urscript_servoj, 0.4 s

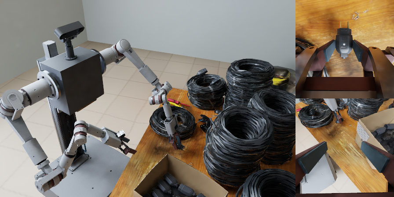R joints 138 -85 -98 -105 51 113 -20, 529 -85 233, 33 62 -71, 88 -47 0, 77. L joints -132 -77 152 -101 -27 104 -70, 633 206 73, 30 5 -95, 11 -99 -2, 44. Torso joints 515. Base. Camera 1115 -760 1133, -48 67 -56, 81 59 0
servoj([2.4169, -1.4856, -1.7036, -1.8388, 0.8903, 1.9680, -0.3541]) # right
rq_move(3) # right
servoj([-2.3110, -1.3519, 2.6482, -1.7630, -0.4721, 1.8140, -1.2183]) # left
rq_move(112) # left
set_torso([0.515])
set_base([0.000, 0.000, 0.0000])

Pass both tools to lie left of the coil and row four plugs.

rq_move(2) # right
servoj([-2.2734, -1.3584, 2.7152, -1.7721, -0.4285, 1.7695, -1.3057]) # left
rq_move(255) # left
set_base([0.000, 0.000, 0.0006])
